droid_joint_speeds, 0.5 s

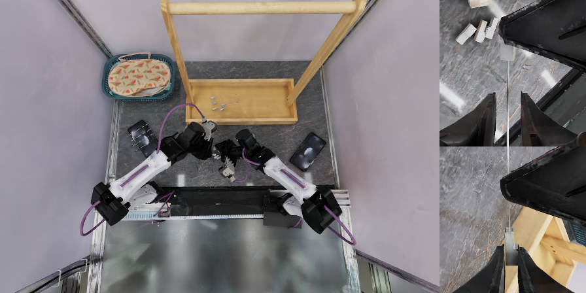R joints 43 86 51 -11 -39 -102, 230 33 136, -6 84 -54, 32 53 78, 8. L joints -39 76 57 -39 16 -19, 201 69 141, 22 -54 -81, -46 -79 40, 17. Camera 47 10 1004, 21 2 -98, 9 -100 0

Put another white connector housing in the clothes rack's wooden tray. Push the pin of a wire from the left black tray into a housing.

[-0.24, 0.07, 0.19, -0.25, 0.08, 0.33, 1.00, 0.76, -0.23, 0.00, -0.50, 0.22, 0.94, 0.80]
